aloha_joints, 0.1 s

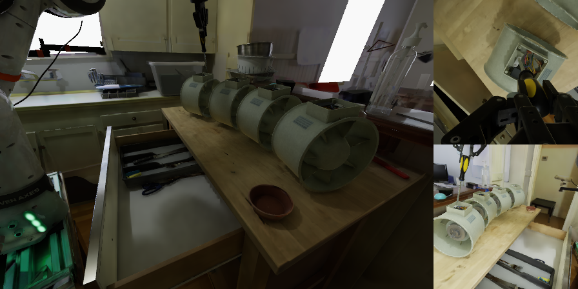R joints 11 29 1 -44 2 90 -112, 716 157 403, 27 11 -96, -79 -54 -28, 25. Camera 141 -597 321, 60 66 -45, 75 -66 3
[0.190, 0.512, 0.023, -0.767, 0.035, 1.567, -1.961, 0.28]

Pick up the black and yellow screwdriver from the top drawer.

[0.189, 0.503, 0.024, -0.809, 0.036, 1.599, -1.965, 0.00]
